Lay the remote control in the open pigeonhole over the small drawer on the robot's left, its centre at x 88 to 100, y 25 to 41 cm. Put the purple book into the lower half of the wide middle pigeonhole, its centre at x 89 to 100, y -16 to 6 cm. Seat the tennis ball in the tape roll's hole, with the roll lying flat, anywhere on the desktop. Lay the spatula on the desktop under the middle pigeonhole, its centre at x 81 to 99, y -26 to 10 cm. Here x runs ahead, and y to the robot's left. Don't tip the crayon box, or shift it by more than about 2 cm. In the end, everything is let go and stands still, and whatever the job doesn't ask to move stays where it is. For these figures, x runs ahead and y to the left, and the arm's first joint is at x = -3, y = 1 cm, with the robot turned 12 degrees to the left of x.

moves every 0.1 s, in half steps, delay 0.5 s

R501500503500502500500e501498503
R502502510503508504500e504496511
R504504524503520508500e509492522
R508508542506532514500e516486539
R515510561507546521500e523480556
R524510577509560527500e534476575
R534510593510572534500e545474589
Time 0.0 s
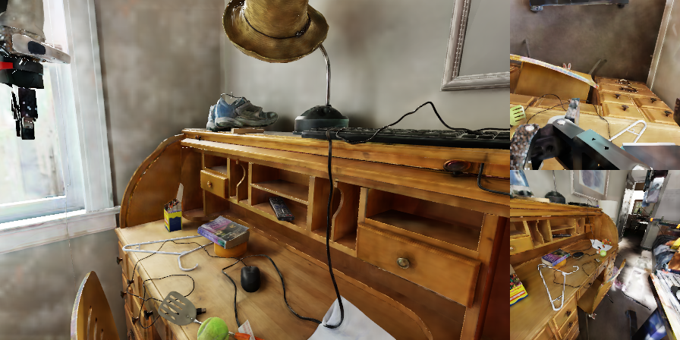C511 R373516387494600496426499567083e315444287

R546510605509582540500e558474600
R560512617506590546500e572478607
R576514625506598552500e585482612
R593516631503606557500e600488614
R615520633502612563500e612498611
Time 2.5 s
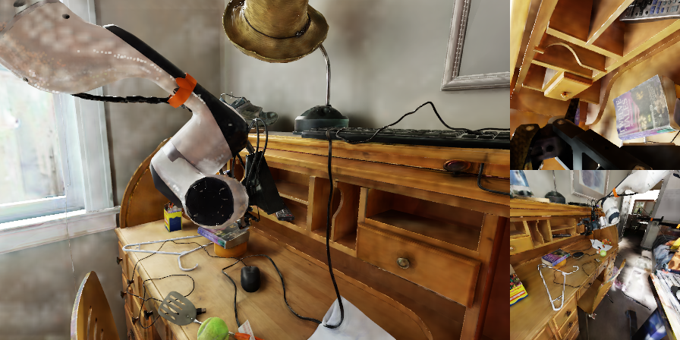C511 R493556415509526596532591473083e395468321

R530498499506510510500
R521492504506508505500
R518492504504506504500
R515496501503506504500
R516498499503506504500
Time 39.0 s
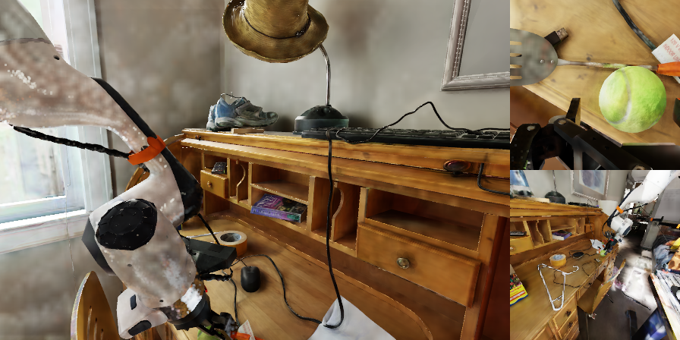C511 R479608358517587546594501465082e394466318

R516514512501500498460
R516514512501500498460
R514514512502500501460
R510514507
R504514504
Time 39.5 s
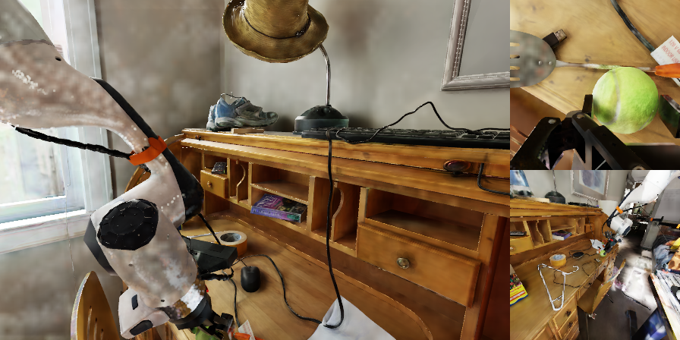C511 R479608358517587546594500465060e394466319

R499514502
R496514500
R494514499
R494512499
R492488507
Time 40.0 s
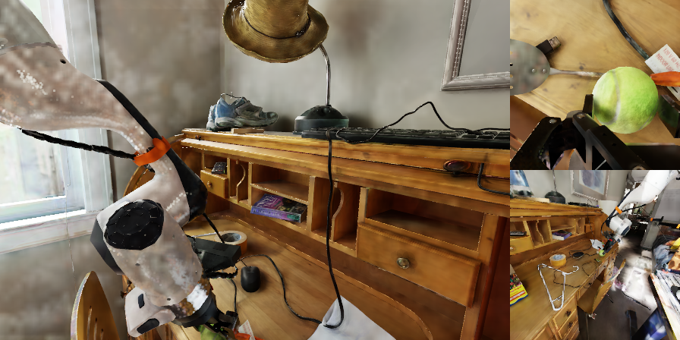C511 R482608360518586547594499465059e395467319

R492462516
R489430546
R485400571
R480400604
R473412627
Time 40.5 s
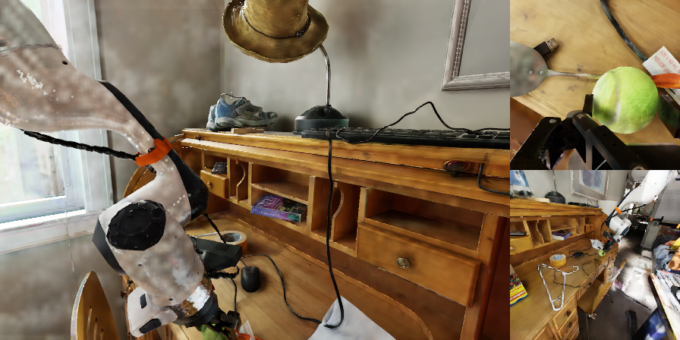C511 R483608360518586547594499465059e395467319

R468440645
R470462650
R476476651495502502490
R484482653495502502490
R491486654
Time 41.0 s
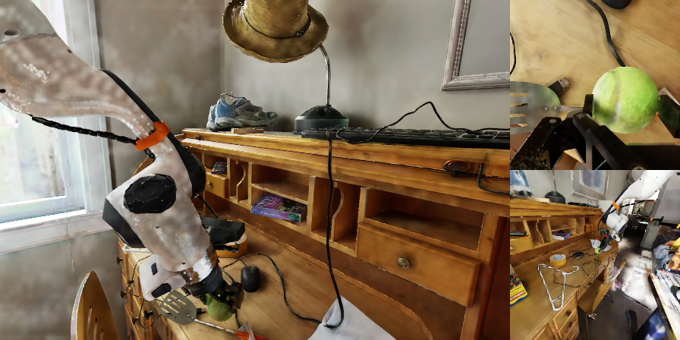C511 R483599373519586548594499465059e391465324

R497488655
R501490657
R504490658
R505490648
R508490638
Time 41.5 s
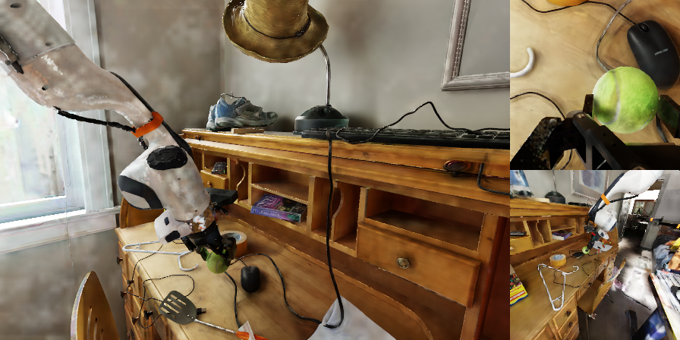C511 R476593405517586548594500466059e387465337

R509492603
R513492573
R514492534
R515492510496502504490
R513490495496502504490
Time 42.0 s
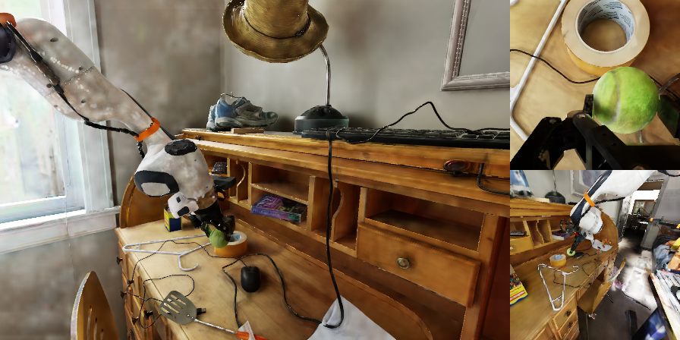C511 R473592436517586548594500466059e384472352

R510490489496502504490
R505490489496502504490
R502490492496500504490
R501490494
R498490495
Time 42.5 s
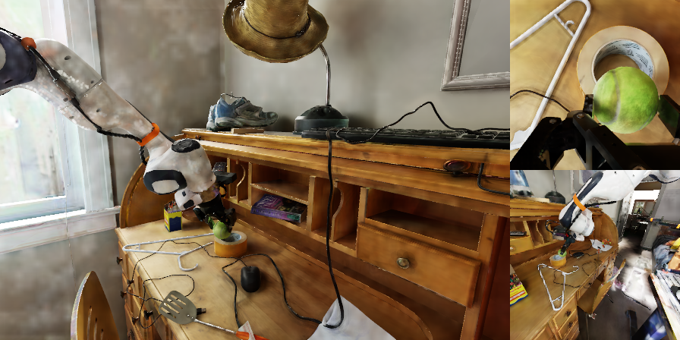C511 R473592449519586548594499465059e383479359

R497492496
R495494497
R495494497
R495496497
R496496496
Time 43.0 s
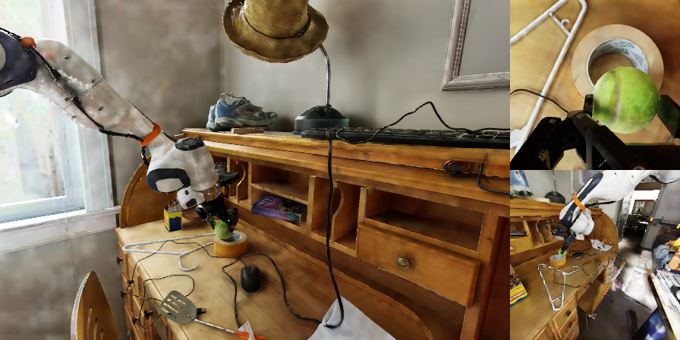C511 R475592449518587547594500465059e383479359

R496498496
R496500494
R496502494
R496502494
R496502496
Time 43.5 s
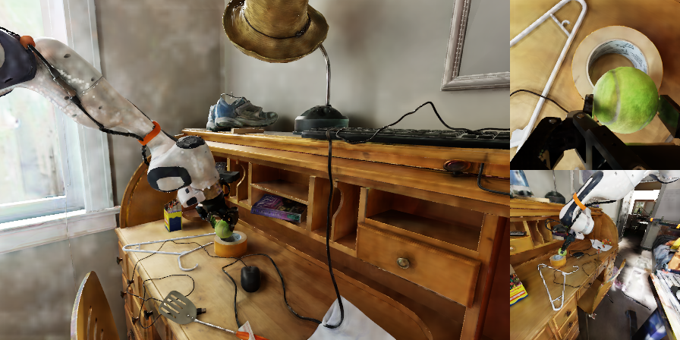C511 R475591449517587547594500465059e383479359

hold
hold
hold
hold
hold
hold
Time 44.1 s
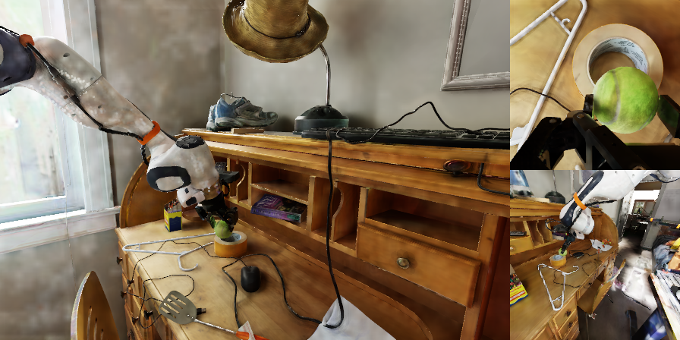C511 R474591448517587546594500465059e383478359

R509508518
R518514536
R528526556
R538538572
R541552570
R540564560
R535564542
R531560531
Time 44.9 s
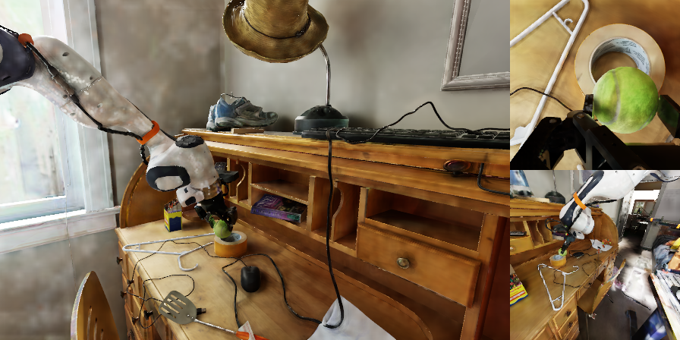C511 R474591449517587546594500465059e383479359

R527542522
R524528519
R519522516
R517518515
R515518514502502501518
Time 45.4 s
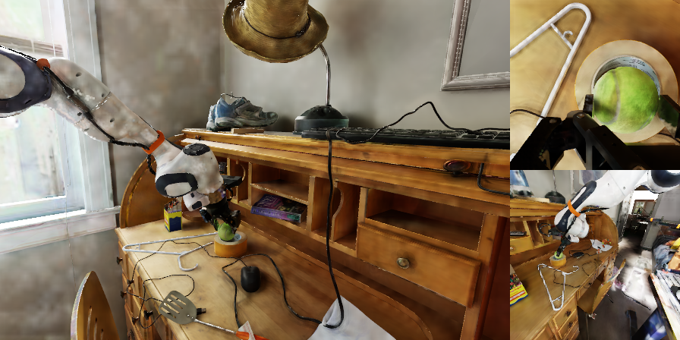C511 R476598457517587546594500466059e384488364

R516518512502502501518
R516516512502502501518
R516516512502502501512
R516516512
R514516512
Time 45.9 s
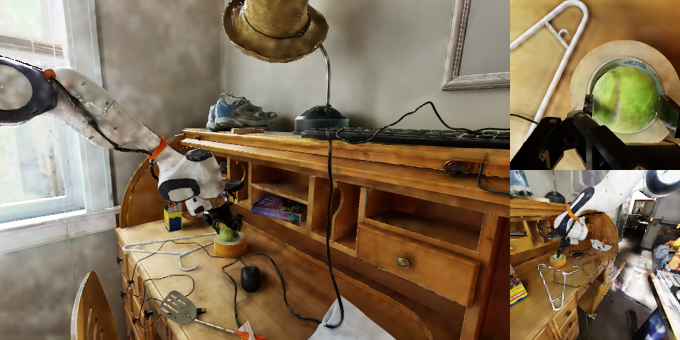C511 R478601458517587546594500466059e385491365

R514514512
R513508509
R510500507
R506494505
R502494501
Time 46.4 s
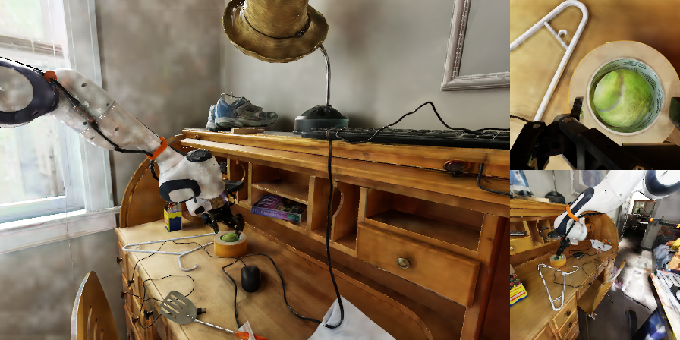C511 R478602458517587546594500465076e386492365

R498494499
R497498496
R496500496
R496500496
R495500497
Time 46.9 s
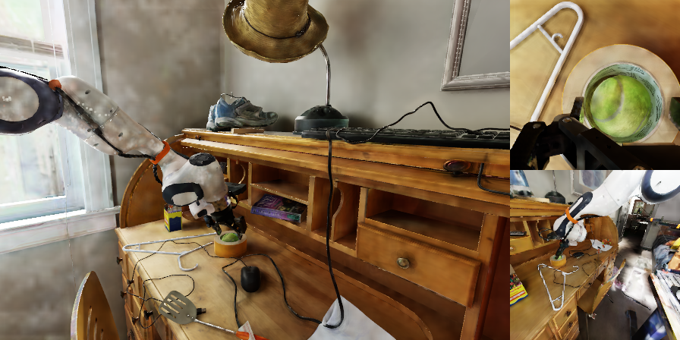C511 R480603460517587547594500465076e387496366

R495500497
R495500497
R495500497
R495498497
R495498497
R496498498
R496498498
R496498498
R496498498
R496496498
R498496499
R498496499
R493480483
R487462467
R487446431501490498500
R489432401501480498500
R501448371501460498493
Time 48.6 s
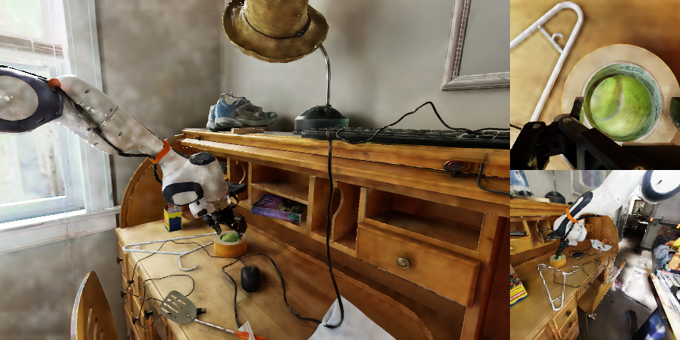C511 R480603459517587547594501465076e387495366

R508464354503446499493
R515482344504434502489
R520492343505426503494
R523498346506422501489
R527500351505420498494
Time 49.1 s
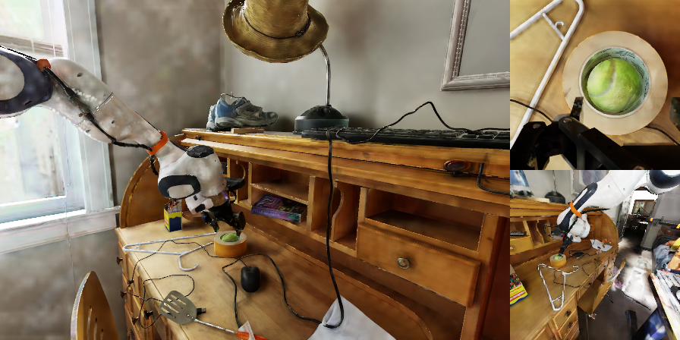C511 R479597451515587546595499470076e387487361

R533500353505420498490
R539500359504420497495
R549500361506418496489
R555508362506418496493
R562516361506418496489
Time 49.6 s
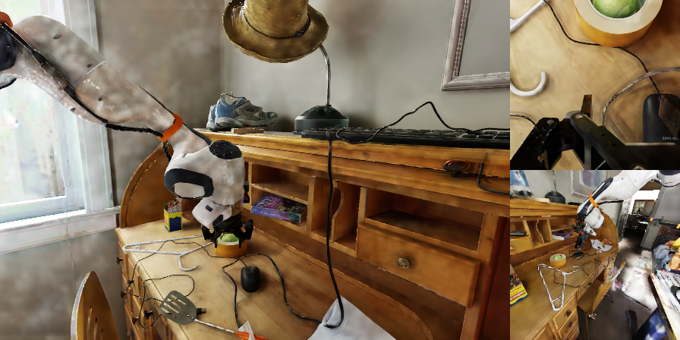C511 R481594420493588547599502512059e394477343

R566524358504420496495
R565526369504426496491
R563526382504430496500
R556526414504446496495
R550524440503458495500
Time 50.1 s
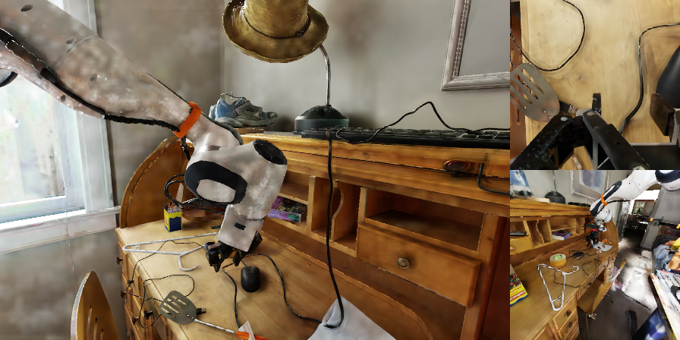C511 R483591390469587538580503559046e401480331

R541524471503474495500
R533520492502482496500
R529518501502490496500
R527516504502492496500
R525516503503494495500
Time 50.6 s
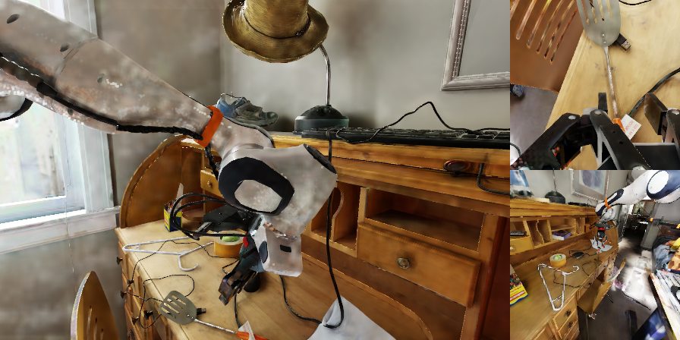C511 R489592365456587523550502587036e408491324

R523516503502494496500
R523514503500496496500
R522506504501496494500
R522496504501498494500
R518486504
